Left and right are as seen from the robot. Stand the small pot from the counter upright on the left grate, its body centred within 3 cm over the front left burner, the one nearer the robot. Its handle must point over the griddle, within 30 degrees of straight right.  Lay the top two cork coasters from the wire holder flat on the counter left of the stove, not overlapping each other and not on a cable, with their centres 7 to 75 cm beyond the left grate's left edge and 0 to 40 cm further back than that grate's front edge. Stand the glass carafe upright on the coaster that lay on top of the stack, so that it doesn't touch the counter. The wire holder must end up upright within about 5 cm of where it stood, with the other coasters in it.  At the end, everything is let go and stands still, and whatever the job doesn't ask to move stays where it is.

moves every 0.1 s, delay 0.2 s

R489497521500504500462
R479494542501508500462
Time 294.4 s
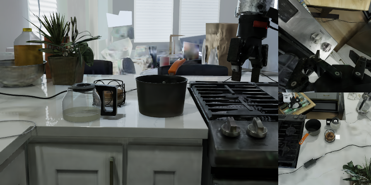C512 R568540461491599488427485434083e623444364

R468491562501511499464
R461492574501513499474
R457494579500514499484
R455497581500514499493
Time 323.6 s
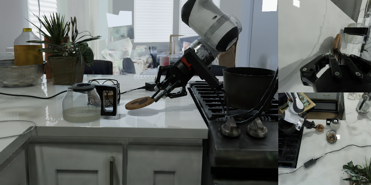C512 R512564513429569489431428491009e588459420

R493500509500502504490
R493499509500502503490
R493499509500502503490
R493499509500502503490
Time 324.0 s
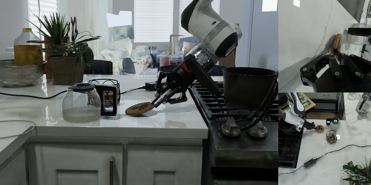C512 R512566513428569489432428491009e587460421

R494499508500501503490
R495500507
R497501505
R498500503
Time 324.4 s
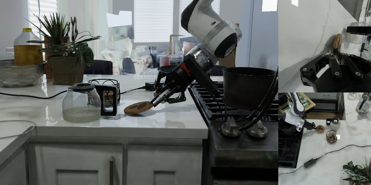C512 R511565514427567490433426492009e588460421

hold
hold
R500499498
R500499498
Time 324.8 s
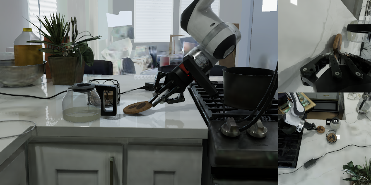C512 R510566516426567491434426492009e587461423

R501499498
R501499498
R501499498
R501499498
R501499498
R501499498
R505502498500500500518
R509505499500500500518
R513489499500500499517
R516473499501500498509
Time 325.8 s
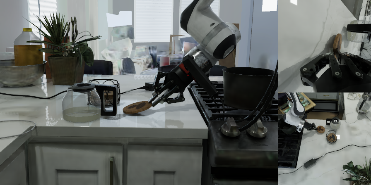C512 R510566516426567491434426491017e588461422

R508453505502499497500
R500438511502498495500
R481443526502499493500
R466455539502499491500
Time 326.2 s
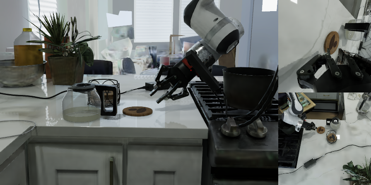C512 R512557518426567492434426489027e588460421

R452476550502499490500
R443494558502499489500
R447510555502499490500
R454518551502499491500
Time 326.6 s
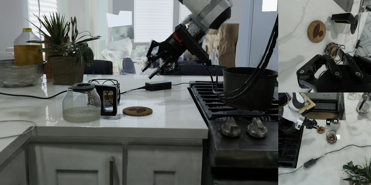C512 R501541529430571494430430485027e586463423

R462519545502499491500
R467516542502499491500
R477510531501500493500
R485507521501501494500
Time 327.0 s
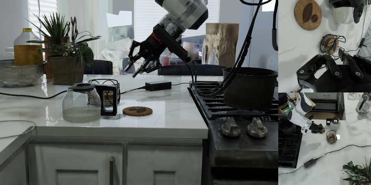C512 R490545539434575495427434482027e579474432

R492506513500501495500
R496504507500501495500
R498503504500501496500
R499503503500501496500
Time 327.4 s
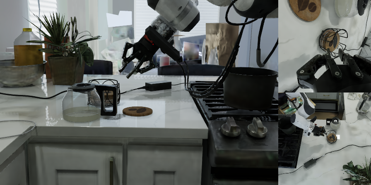C512 R486546545435576495426436481027e576484438

R499503502500501496500
R499503501
R499502500
hold
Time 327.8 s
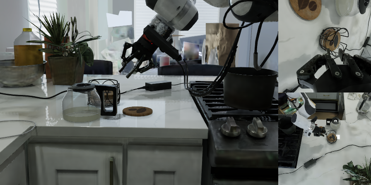C512 R485546546438579496423439481027e575486438

hold
hold
hold
hold
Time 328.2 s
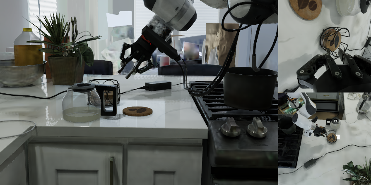C512 R485547546439579496423439481027e574487439

hold
R496510498499500501500
R492521497498500501500
R488532496497500500500
R484536496497500501500
R484528499
R485522502499501502500
R486516504
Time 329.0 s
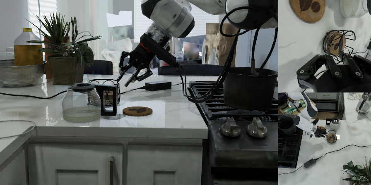C512 R483557544440580492422440483027e573490440

R486513505500502502500
R486512505500502502500
R488508505501502502500
R489506505501502503500
